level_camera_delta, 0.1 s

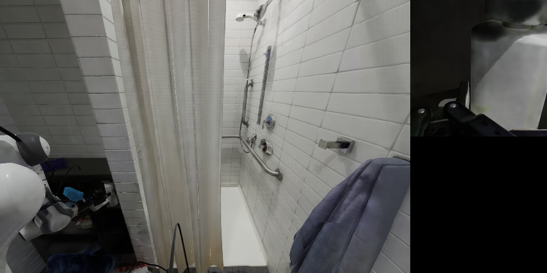R -661 636 687, 36 16 92, 93 -1 -36, 88. Camera 945, 0 34 94, 100 0 0

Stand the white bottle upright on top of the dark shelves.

R502512520499499501499
